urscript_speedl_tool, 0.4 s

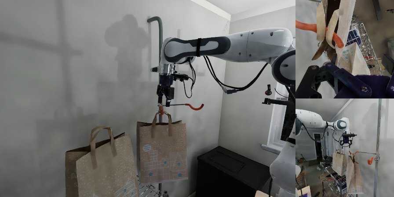R 88 172 777, -8 100 -1, 37 2 -93, 88. Camera 605, 0 17 98, 100 -1 0

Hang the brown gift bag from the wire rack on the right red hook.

speedl(in_tool([-0.130, -0.011, 0.037, -0.01, -0.02, -0.39]), a=5)
rq_move(0)
